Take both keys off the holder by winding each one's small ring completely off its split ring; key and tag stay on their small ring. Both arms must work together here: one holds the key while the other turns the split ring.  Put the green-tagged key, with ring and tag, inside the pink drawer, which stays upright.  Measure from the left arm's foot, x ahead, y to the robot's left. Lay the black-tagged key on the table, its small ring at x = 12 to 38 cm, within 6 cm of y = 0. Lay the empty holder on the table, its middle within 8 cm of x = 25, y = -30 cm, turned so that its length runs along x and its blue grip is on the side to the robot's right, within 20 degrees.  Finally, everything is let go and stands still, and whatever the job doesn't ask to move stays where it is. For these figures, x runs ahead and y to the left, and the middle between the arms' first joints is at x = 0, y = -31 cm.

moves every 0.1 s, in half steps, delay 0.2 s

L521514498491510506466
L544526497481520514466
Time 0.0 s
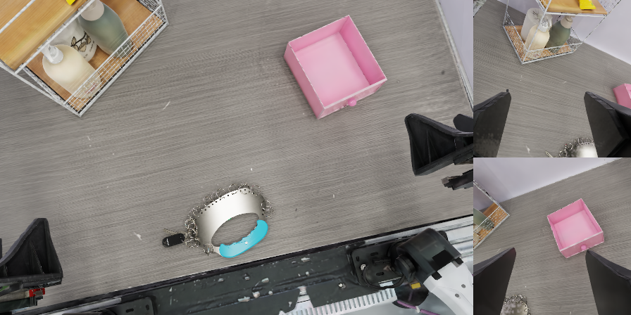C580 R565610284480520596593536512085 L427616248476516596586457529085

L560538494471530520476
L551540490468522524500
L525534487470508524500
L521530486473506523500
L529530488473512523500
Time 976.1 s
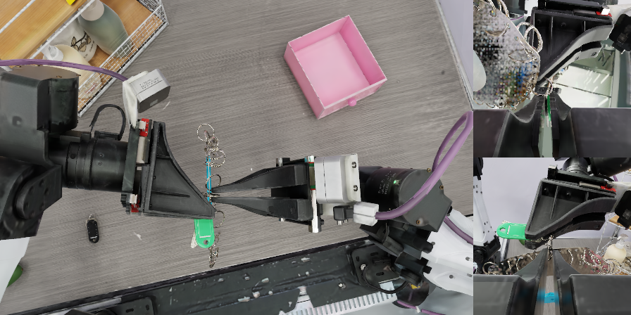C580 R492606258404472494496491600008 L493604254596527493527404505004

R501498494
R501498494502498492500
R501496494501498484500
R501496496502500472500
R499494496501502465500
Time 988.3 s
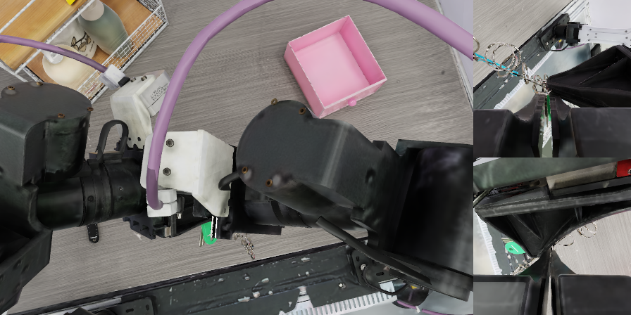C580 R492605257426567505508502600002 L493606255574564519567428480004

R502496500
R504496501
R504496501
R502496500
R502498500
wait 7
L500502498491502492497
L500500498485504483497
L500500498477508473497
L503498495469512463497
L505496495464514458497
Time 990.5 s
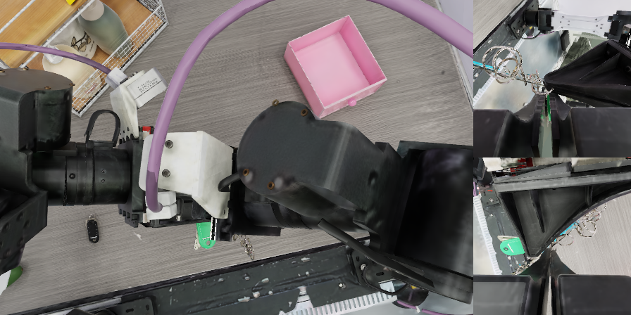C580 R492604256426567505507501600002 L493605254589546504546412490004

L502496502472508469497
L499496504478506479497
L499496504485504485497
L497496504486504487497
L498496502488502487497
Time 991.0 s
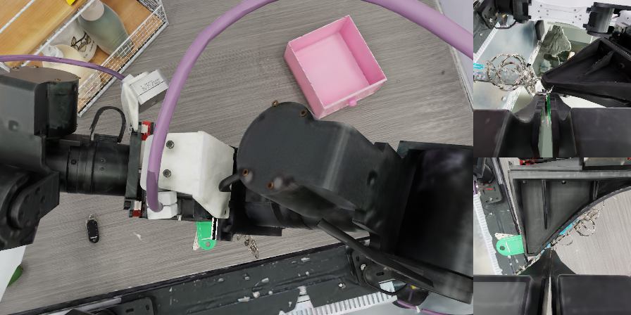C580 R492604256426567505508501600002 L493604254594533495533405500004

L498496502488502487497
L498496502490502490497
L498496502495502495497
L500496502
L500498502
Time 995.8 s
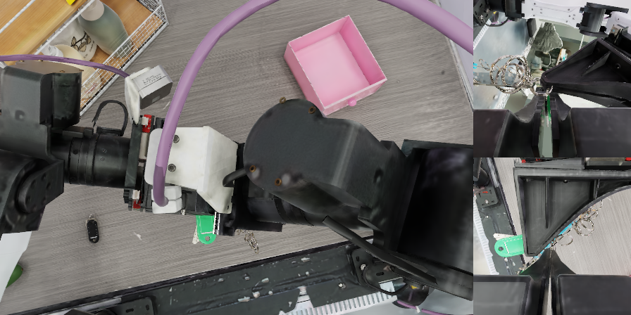C580 R492604258425566507509500600002 L494604255596528493528404505004

R499494494502498531498 L497494487499502494497
R499492494502498531498 L497492487499502494497
R499488496502498531498 L496488489502502492497
R500486498500500529498 L498486491502502492497
R500488498499500524498 L497488493501502494497
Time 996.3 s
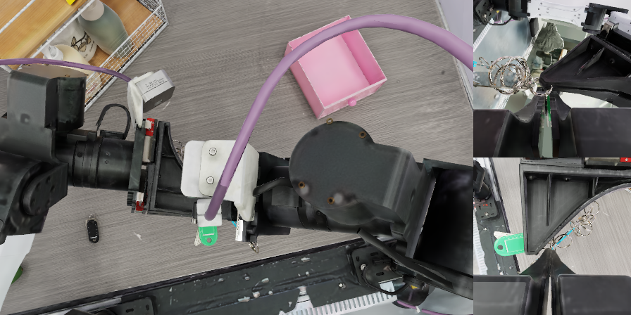C580 R493606257415552508508497600002 L494606255595530493530405506004

R500490500498502518498 L497488493499502494497
R500490500498502510498 L497488495499502494497
R500492500497502505498 L497490495
R500494502 L498492498
R500496502 L498494498
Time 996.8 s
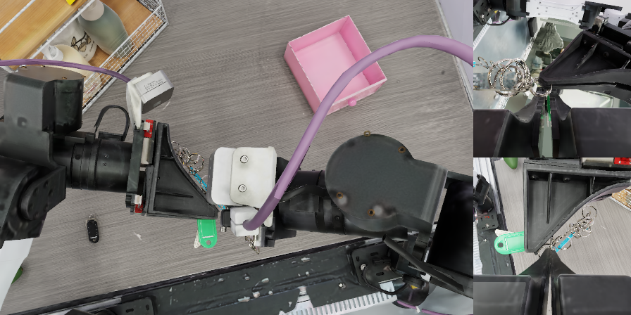C580 R493605257410542508507496600002 L494605254596528493529404505005

L500496498
hold
hold
hold
hold
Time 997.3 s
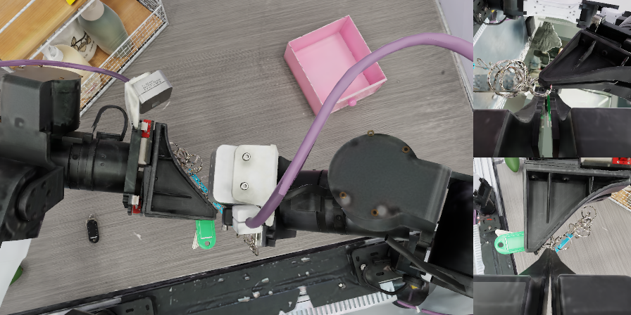C580 R493604257409541508508498600002 L493604254596527492527404505005

hold
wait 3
R502502502503500507498 L500500498
R502502502503500515498 L500502498
R502502502505500526498 L501502496
R500500502506500530498
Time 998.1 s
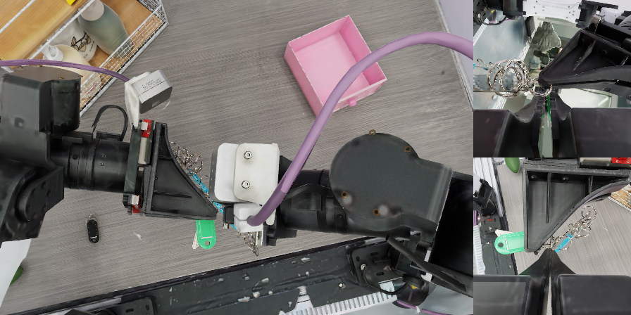C580 R493604257409540508508498600002 L494604254596527492527404505005

R500498500507500536498
R498498500508500539498
R498498500508500539498
R496498501508500539498
R496498501505500534498
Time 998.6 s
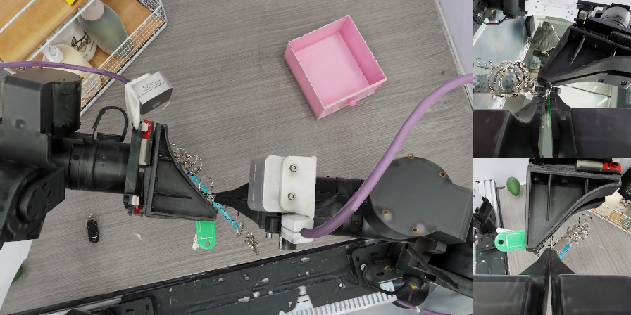C580 R493604257402519510509495599002 L493605254596527492527404506005

R495498503506500530498
R495500503504500519498
R495500505502500511498
R493500505
R495502505
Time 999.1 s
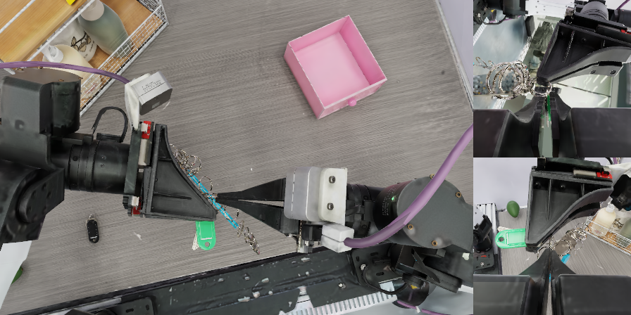C580 R494604256401501510510493599002 L493604254596527492527404505005

R494504507
R494504507
R494504507
R495504505
R495502505
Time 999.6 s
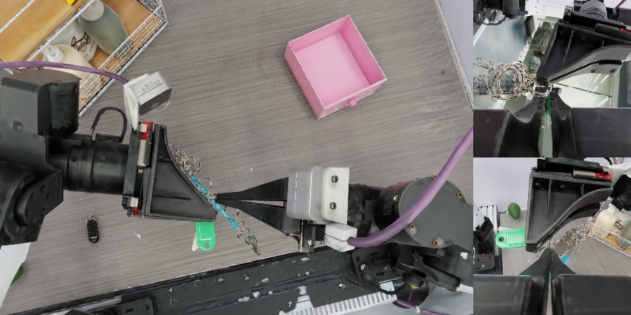C580 R494604256400499510510494599002 L493604253596527493527404505005

R495504505
R495502505
R497500504
hold
hold
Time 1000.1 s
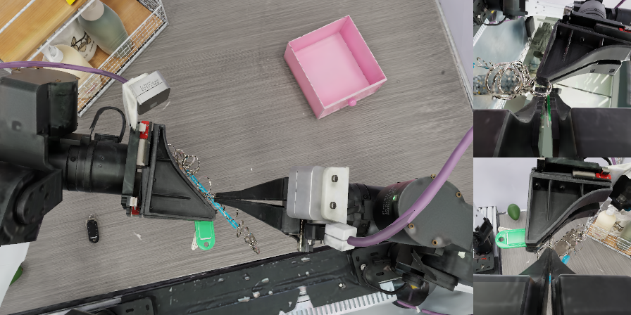C580 R493604257400499510510494599002 L493604254596527493527404505005

R500498500504500511498
R500498500504500519498
R502498500506500530498
R500500500507500534498
R502498498505500534498
R502496498505500534498
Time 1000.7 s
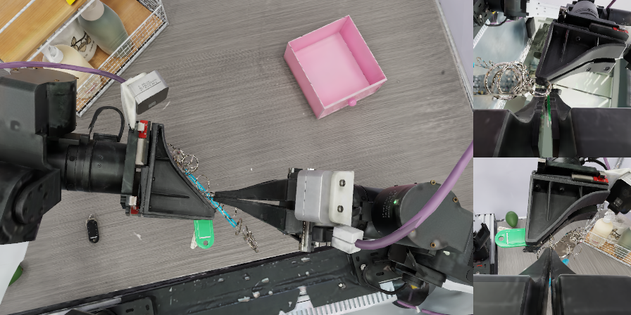C580 R493604257401489510511491599002 L493604254596527494528404505005

R503492496501500523498
R502492498501500515498
R502490498499500506498
R500494498
R500494500
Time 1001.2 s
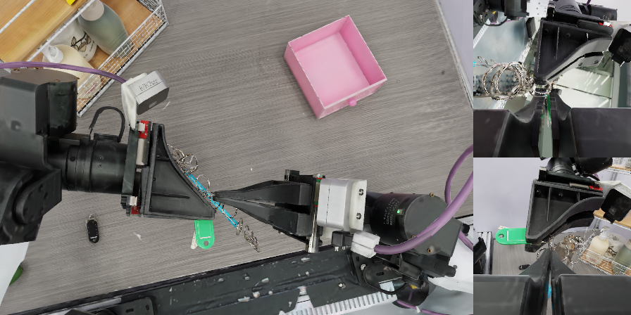C580 R493605257404473509512490599003 L493604254596527494528404505005

R498496500
hold
R498496500
R500494498
R500494498
R500494498
hold
R500498500
R502498498
R504498499
R506498499
R506498499
R506498499
R506498499
R506498499
R504498499
R504498499
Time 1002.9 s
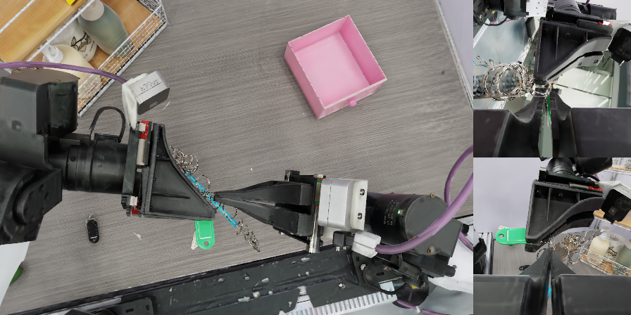C580 R494605257404473509512490599003 L493604254596527493527404505005

hold
hold
L497502504
L497502504
L497502504
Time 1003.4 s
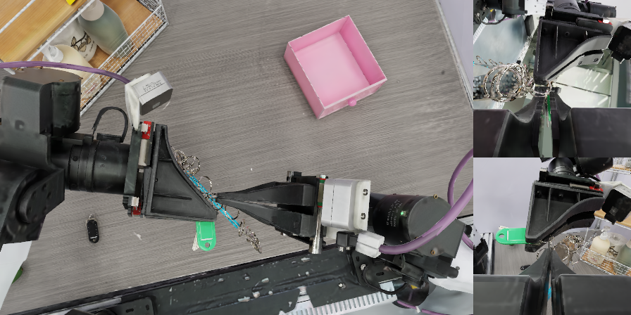C580 R494604257404473509512491599003 L494604253596526492527404505005

L497502504
L497502504
L497502504
R500500500502500509498 L497502504
R500500500505500517498
R500502500506500528498
R500500502507500534498
R500498502507500536498
R502492498509500537498
R502488498506500528498
R505488497504500519498
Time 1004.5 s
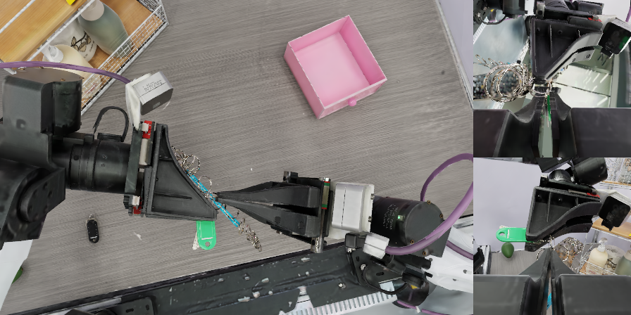C580 R494605257409459509514489598003 L493605254596527492527404506005

R503494496502498511498 L501498496
R503494495500498508498 L503498496
R503494495500498508498 L503498496
R503494496501498506498 L503498496
R503494496 L501498496
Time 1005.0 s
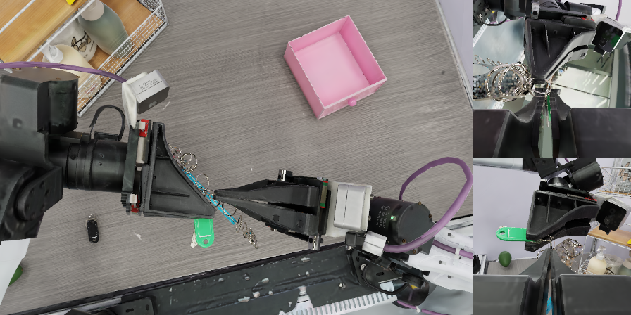C580 R494605257412453508515489598003 L493605254596527493527404506005

R501494496 L501498496
R501494496
R500496498
hold
hold
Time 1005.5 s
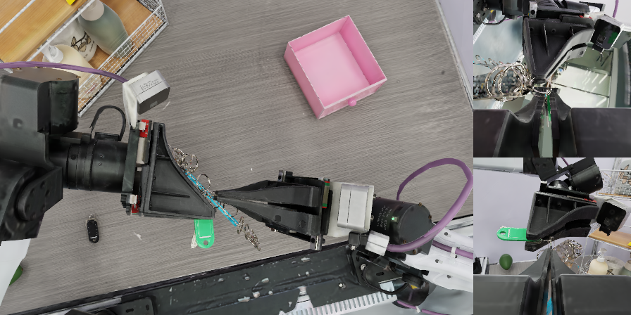C580 R494605257413451508514490598003 L493604254596526493527404506005

hold
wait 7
R498500500500502500514
R498500500500502500509
R498500500500502500507
L499504504
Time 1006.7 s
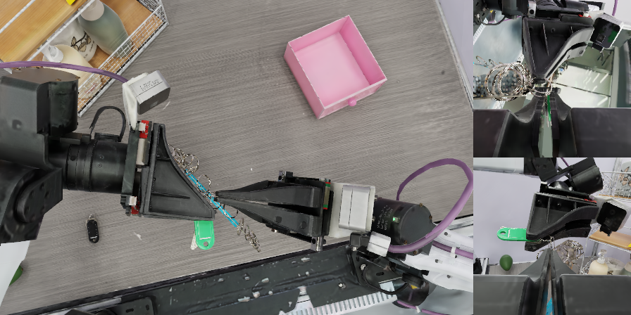C580 R494605257413451507514489598008 L493604254596526492526404505005

R501500504 L497504505
R501500504 L497504505
R501500504 L497504505
R499500504 L497504505
R495500503 L497504505
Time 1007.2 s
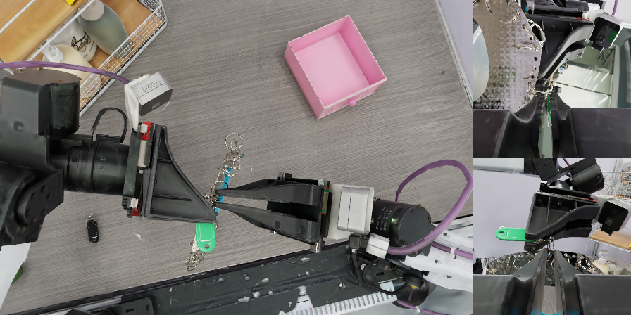C580 R494605256413451507514489598011 L494604253596526492526404505005

R493500503498500489500 L497502505
R491500502496500481500 L499502504
R494494501496500472500
R494490499493500466500
R495490497492500460500
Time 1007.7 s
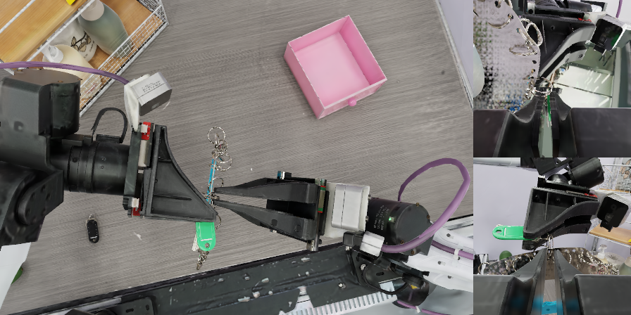C580 R493606257412454509515490598011 L493604253596527493528404505005

R495498497491500455500
R493506496488500448500
R495514497487500444500
R497510495485502444500
R501508494485502444500
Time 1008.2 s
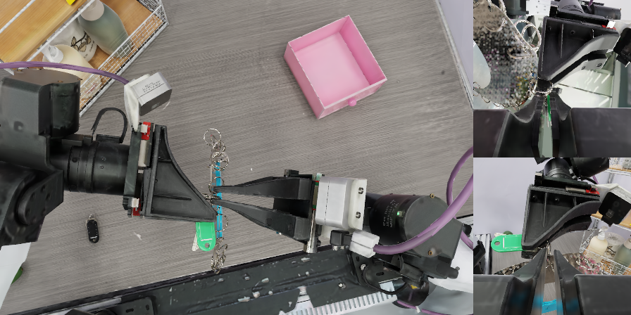C580 R493603257403477512514491599011 L493604253596527493528404505005

R502508492485502444500
R501508494485502444500
R501508494485502446500
R504504493484502448500
R506502493486502452500
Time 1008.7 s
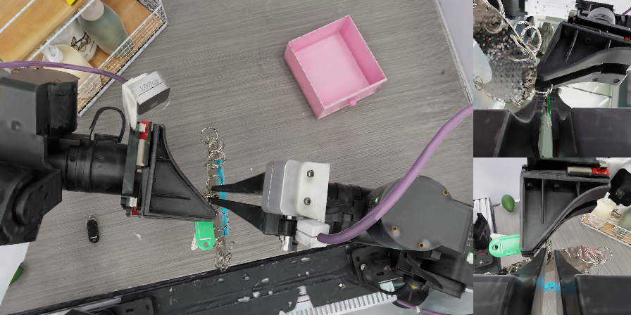C580 R492604258402513515515495599011 L493604254596527493527404505005

R506498491485502454500
R506496491486502458500
R506494491488502461500
R504492491489502467500
R504490491490502471500
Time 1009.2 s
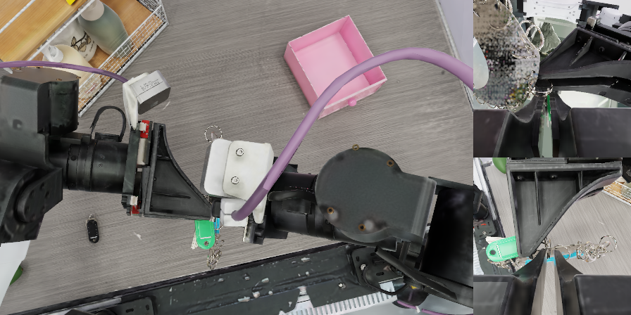C580 R492606258412545516518499598011 L493604254596527493527404505005

R504490491492500482500
R504488491495500493500
R502488490
R500484490
R497480493497500505500
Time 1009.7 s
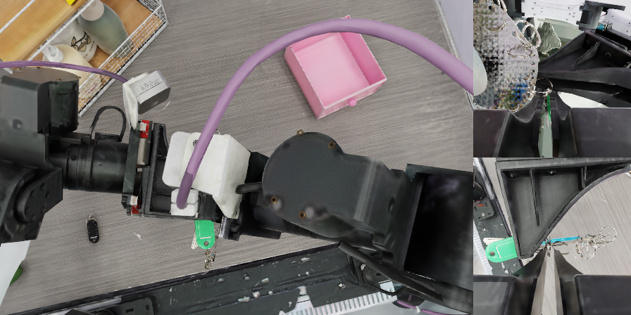C580 R492607258422560515519499598011 L493604254596527493527404505005

R497480495496500507500
R497478495496500507500
R495484495499500506500
R496488497
R496492497
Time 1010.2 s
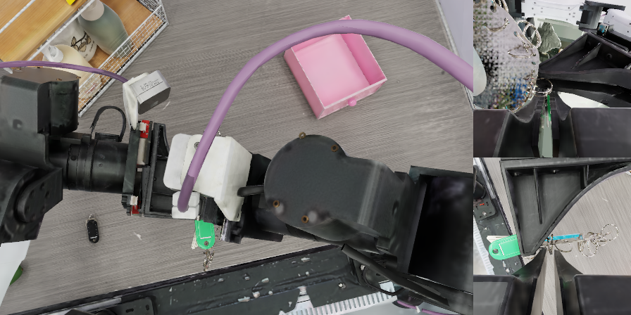C580 R493606257422560515519500598011 L493604254596527493527404505005

R498496500
R498496500
R498496500
R498496500
R498496500
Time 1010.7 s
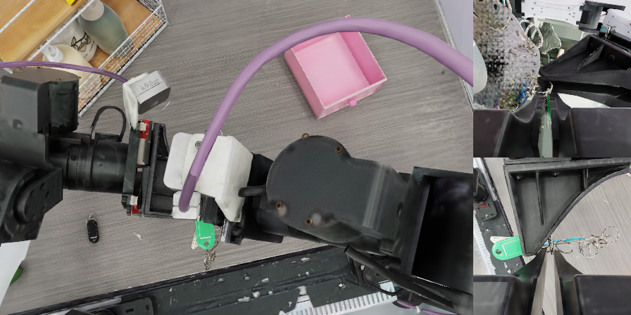C580 R493605257421560515519500598011 L493604254596527493527404505005

R498496500
R498496500
R498496500
R498496500
R498496500
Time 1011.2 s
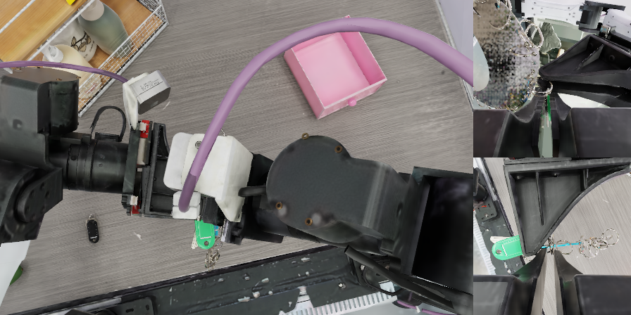C580 R493605257421560515519500598011 L493604254596527493527404505005

R498496500
hold
hold
hold
hold
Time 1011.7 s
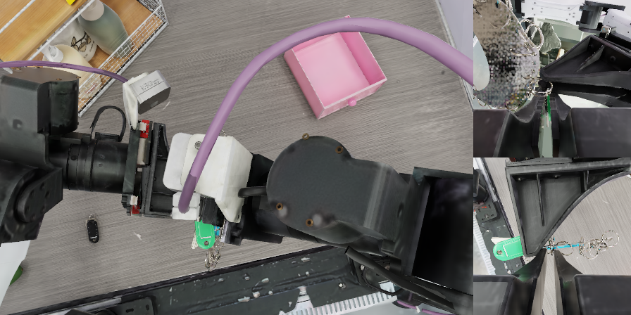C580 R492605257421559515519500598011 L493604254596527493527404505005

hold
hold
hold
hold
hold
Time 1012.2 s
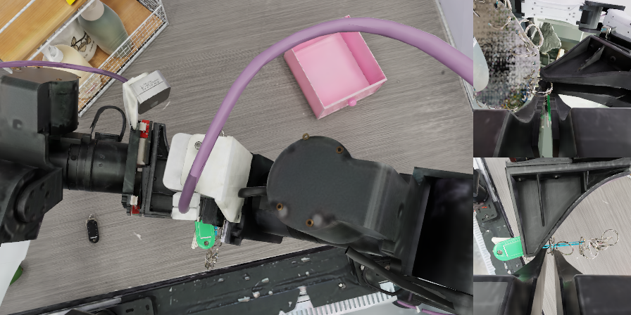C580 R492604257421559515519500598011 L493604254596527493527404505005

hold
hold
hold
hold
hold
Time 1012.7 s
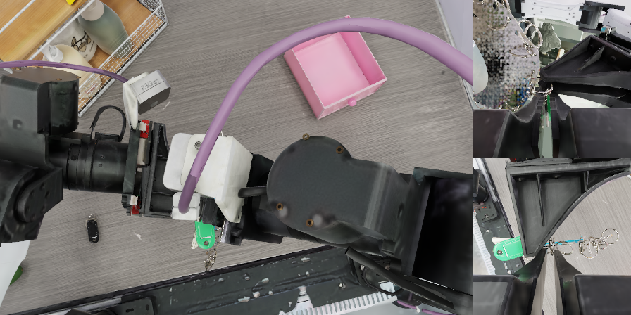C580 R492604257421559515519500598011 L493604254596527493527404505005

hold
hold
hold
hold
hold
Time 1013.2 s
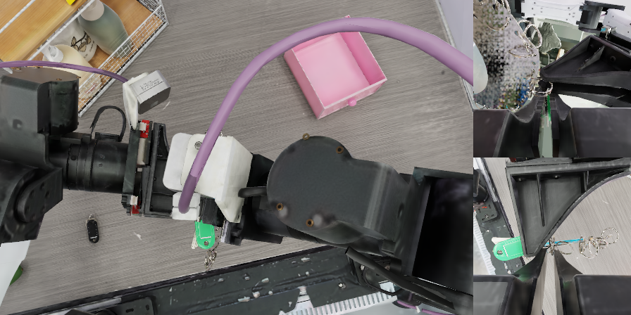C580 R492604257421559515519500598011 L493604254596527493527404505005

hold
hold
hold
hold
hold
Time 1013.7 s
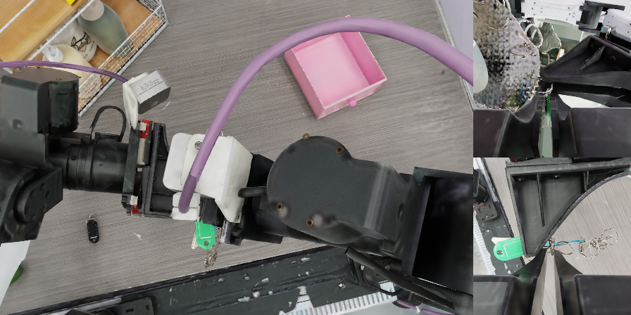C580 R492604257421559515519500598011 L493604254596527493527404505005

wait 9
R500500502500500500489
R502500502500500500489
R501500504500500500494
R501500504
hold
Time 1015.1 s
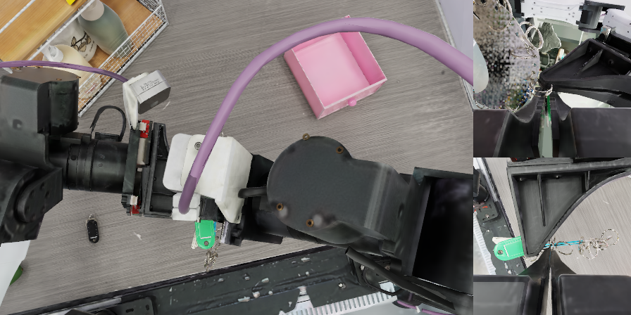C580 R492604257421559515519501598003 L493604254596527493527404505005

hold
hold
hold
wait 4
R500500500502500509498
R502502500503500517498
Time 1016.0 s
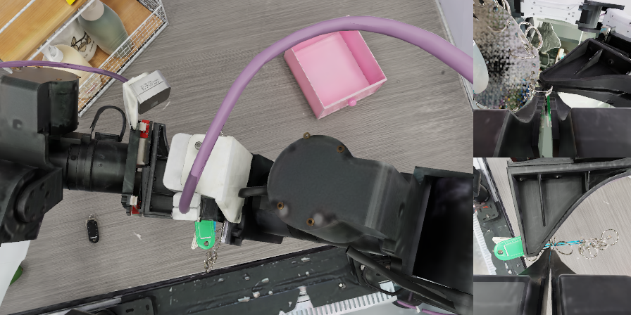C580 R492604257421559514518501598003 L493604254596526493527404505004

R502502498506500528498
R503502496507500536498
R503504496507500542498
R500506500507500544498
R498508498507500544498 L498502502
R498508498505500542498 L497502504
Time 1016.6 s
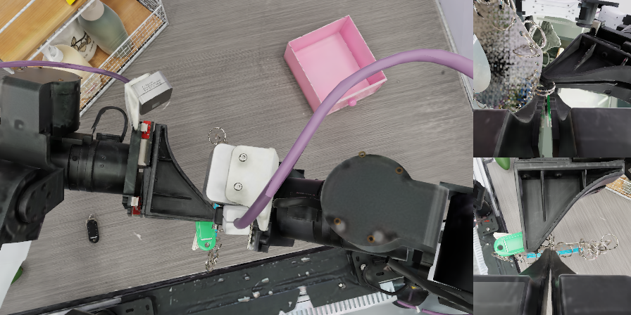C580 R493604256411542516518499598003 L494604253596526492527404505004

R496510497502500537498 L497502504
R493506503503502535498 L498502502
R493506503499502524498
R493504503499502516498
R493504503496502509498
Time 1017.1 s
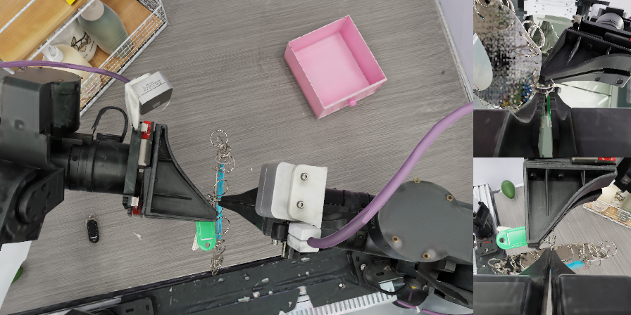C580 R494605256403519517517498599003 L494604253596526492527404505004

R494506501497502505498
R496512501495502503498
R498514502495502503498
R498512502
R500508502
